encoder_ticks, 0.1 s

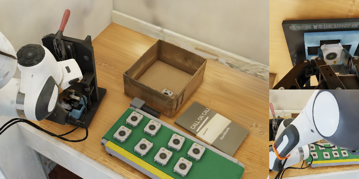R joints 13 29 6 -128 -9 178 10, 585 224 62, 32 16 -93, -32 95 6, 38. Camera 149 -369 899, 54 40 -74, 59 -81 0
2191,2379,2118,588,1942,4072,2158,38

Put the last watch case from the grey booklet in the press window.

2194,2389,2115,600,1942,4073,2157,20
